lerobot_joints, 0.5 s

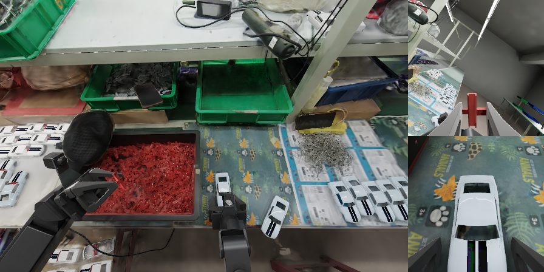R joints -26 24 11 -72 -27 2 40, 601 -325 16, 82 6 -57, 7 -100 -1, 71. L joints 54 -1 -33 47 95 -47 -38, 584 -78 292, 16 -92 36, -82 7 56, 24. Camera 484 -276 634, 52 3 -85, 0 -100 -4
{"right_j1.pos": -26.2, "right_j2.pos": 24.3, "right_j3.pos": 10.9, "right_j4.pos": -72.1, "right_j5.pos": -27.1, "right_j6.pos": 1.9, "right_j7.pos": 40.2, "right_grip.pos": 71, "left_j1.pos": 53.5, "left_j2.pos": -1.0, "left_j3.pos": -32.7, "left_j4.pos": 47.3, "left_j5.pos": 94.7, "left_j6.pos": -47.2, "left_j7.pos": -37.8, "left_grip.pos": 24}

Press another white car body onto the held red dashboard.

{"right_j1.pos": -26.1, "right_j2.pos": 24.0, "right_j3.pos": 10.8, "right_j4.pos": -72.4, "right_j5.pos": -26.7, "right_j6.pos": 1.4, "right_j7.pos": 40.3, "right_grip.pos": 38, "left_j1.pos": 53.5, "left_j2.pos": -1.0, "left_j3.pos": -32.7, "left_j4.pos": 47.3, "left_j5.pos": 94.7, "left_j6.pos": -47.2, "left_j7.pos": -37.8, "left_grip.pos": 10}
